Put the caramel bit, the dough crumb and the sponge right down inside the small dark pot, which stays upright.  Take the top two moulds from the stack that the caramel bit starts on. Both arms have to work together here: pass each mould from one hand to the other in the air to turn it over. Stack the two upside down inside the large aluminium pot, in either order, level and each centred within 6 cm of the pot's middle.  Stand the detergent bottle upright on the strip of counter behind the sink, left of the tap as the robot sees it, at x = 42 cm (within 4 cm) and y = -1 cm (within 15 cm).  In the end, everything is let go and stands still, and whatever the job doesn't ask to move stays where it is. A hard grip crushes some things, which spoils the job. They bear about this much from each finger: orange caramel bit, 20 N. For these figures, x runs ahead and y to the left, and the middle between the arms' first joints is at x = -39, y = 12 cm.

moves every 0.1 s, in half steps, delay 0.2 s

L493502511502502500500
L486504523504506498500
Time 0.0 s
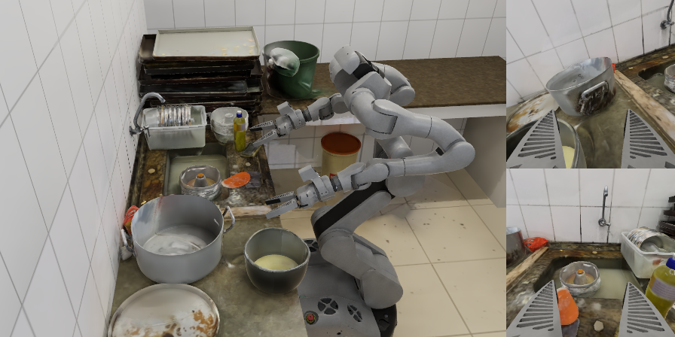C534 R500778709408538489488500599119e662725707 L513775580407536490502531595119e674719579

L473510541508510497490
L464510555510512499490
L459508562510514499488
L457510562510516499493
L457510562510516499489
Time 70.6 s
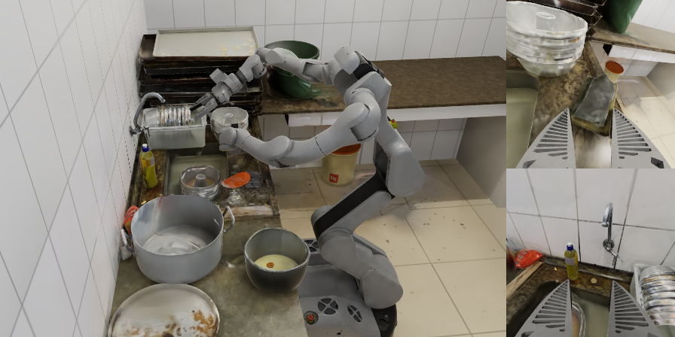C534 R436752716421553470464500593070e570736771 L498808732525563574596477487071e526724605

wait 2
L501496494500496502500
L501492486500494502500
L508484461498486502500
L510474443497476506500
L515476431497474506500
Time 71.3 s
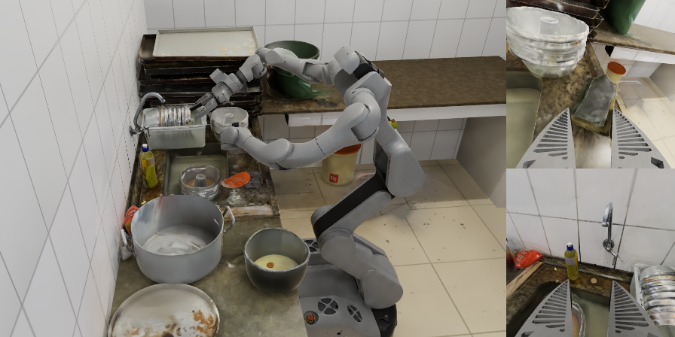C534 R436752716421553470464500593070e570736771 L497804730519563575597479493070e527727597

L518480427497476506500
L518480429497476506500
L519478432498476504500
L521482434498476504500
L521482434500478504500
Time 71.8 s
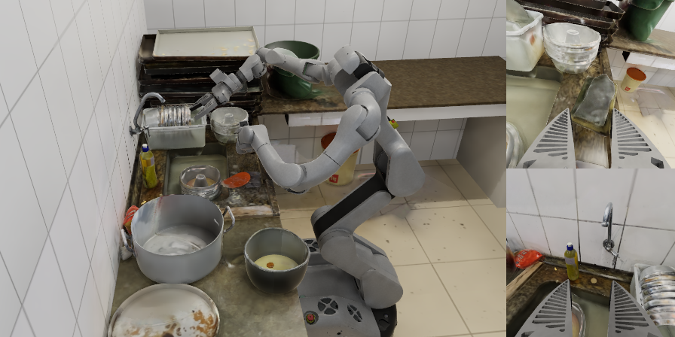C534 R436752716421553470464500593070e570736771 L498795713497564576598485517070e537737574

L525484434500480504500
L523486434498480502500
L523488434498482502500
L523490436498486502500e548512461
L523492434496488500500e543500456
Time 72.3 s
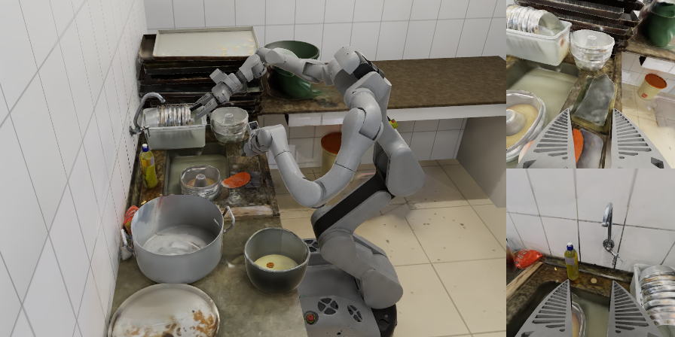C534 R436752716421553470464500593070e570736771 L499788697480564574594490534070e551745563

L512490429496486500500
L515492431498488500500
L521496434498490498500e546484449
L519496432496490498500e542470444
L506490426496490502500
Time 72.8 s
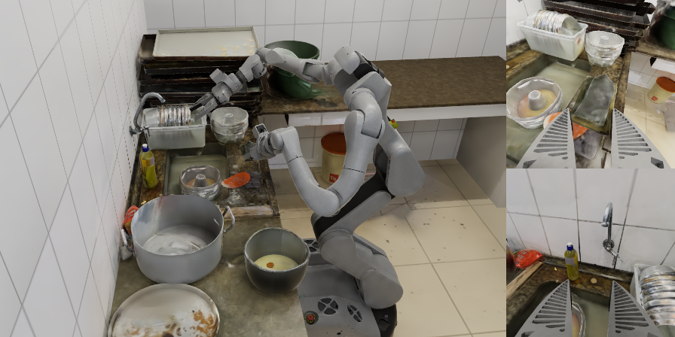C534 R436752716421553470464500593070e570736771 L504784679471565570589491545070e564746552

L509490431498490500500
L515492433498490498500
L517494433498490498500e557440440
L518496429498492500500e562418432
L506492424496490502500
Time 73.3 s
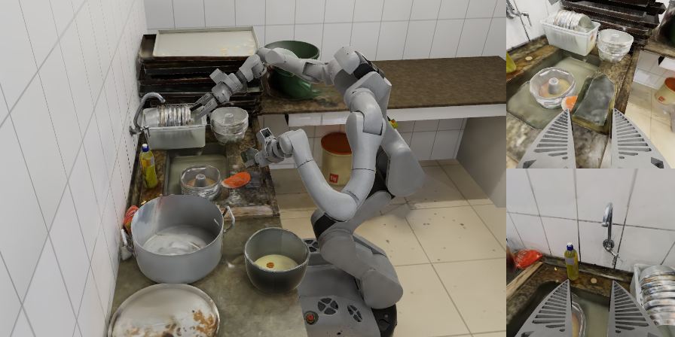C534 R436752716421553470464500593070e570736771 L506780661465567566584492553070e577737539

L518498429496490498500
L519496434498490498500e577410460
L523498436498490496500e582412468
L525502434496492496500
L529504437499492494500
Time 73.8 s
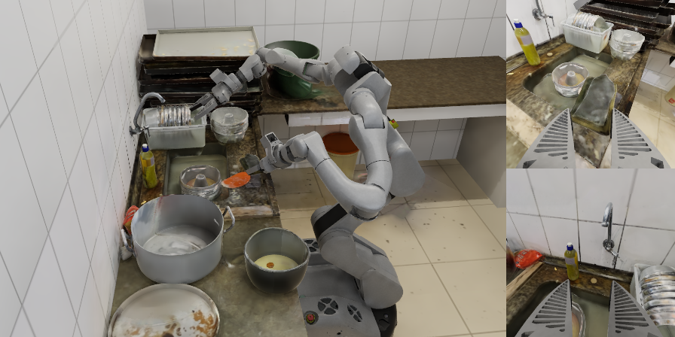C534 R436752716421553470464500593070e570736771 L505774641456567560579496562070e595721529

L529508437499490494500
L527506436501490494500e580498506
L523500436501490494500e578488506
L525504438501490494500
L517500431498490496500
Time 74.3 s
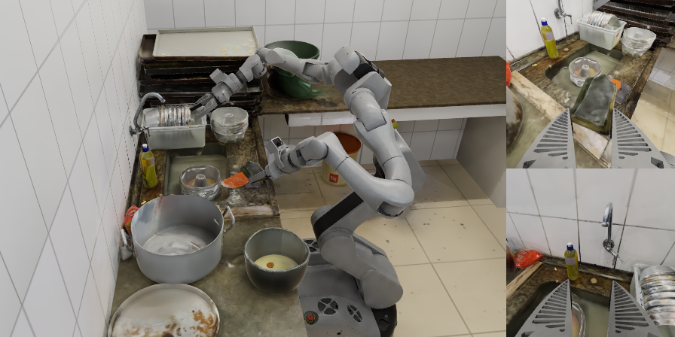C534 R436752716421553470464500593070e570736771 L509771624452568555574497568070e614716528

L517496433500490496500e569484513
L515494431500490498500e567470513
L519500434500490498500
L517498433500490496500
L515494435498490498500e549472513
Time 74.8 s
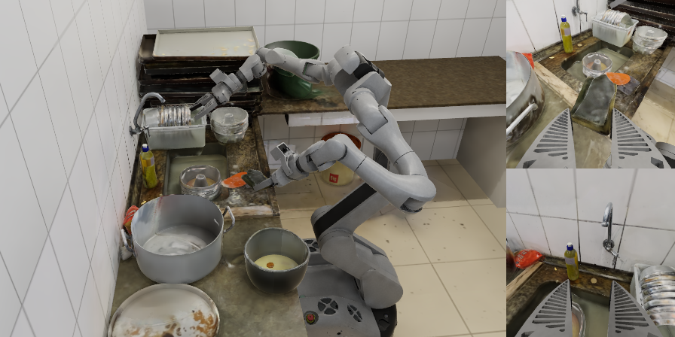C534 R436752716421553470464500593070e570736771 L512768607448570550568498573070e629713531

L514498429496490496500e547464513
L519502434499492494500
L518500429498490496500
L518500429498490496500
L518504429496492496500e533462512
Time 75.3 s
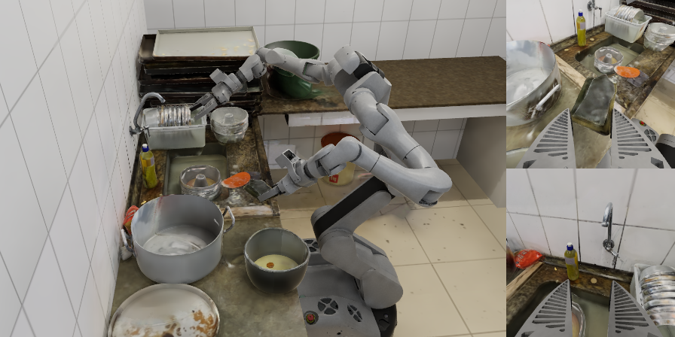C534 R436752716421553470464500593070e570736771 L516766588446572543561498579070e641707535

L518504429496494496500e527456509
L524510430497494492500
L524510428497494492500
R500502498500500500495 L522508428495494493500
R500504496500500498495 L522508428495494493500
